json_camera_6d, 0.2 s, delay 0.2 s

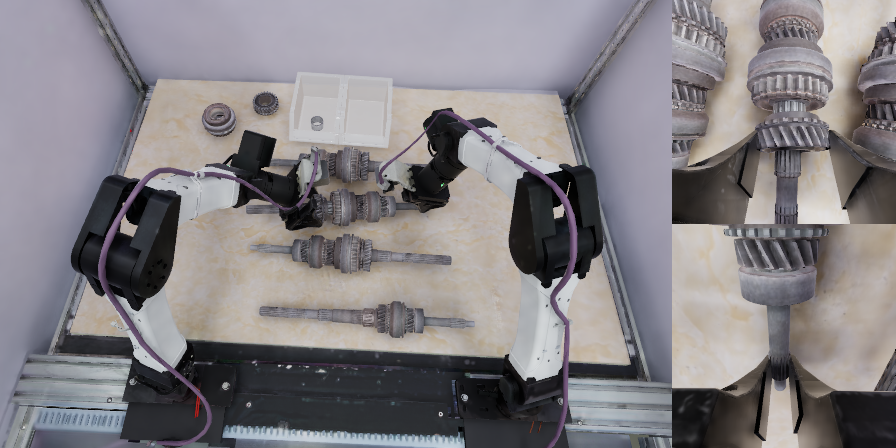R 192 -43 938, -37 44 82, -8 -89 44, 17. L -43 -35 902, 82 16 54, 13 88 -46, 67. Camera 840, 0 -46 -89
{"right": {"position": [0.192, -0.043, 0.938], "rotation": [-0.927, -0.099, -0.363, -0.079, -0.892, 0.445], "gripper": 0.017}, "left": {"position": [-0.043, -0.035, 0.902], "rotation": [0.551, -0.450, -0.703, 0.132, 0.879, -0.459], "gripper": 0.067}}

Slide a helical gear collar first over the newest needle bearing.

{"right": {"position": [0.192, -0.043, 0.938], "rotation": [-0.927, -0.099, -0.362, -0.078, -0.892, 0.444], "gripper": 0.000}, "left": {"position": [-0.041, -0.040, 0.901], "rotation": [0.542, -0.445, -0.713, 0.129, 0.882, -0.453], "gripper": 0.050}}
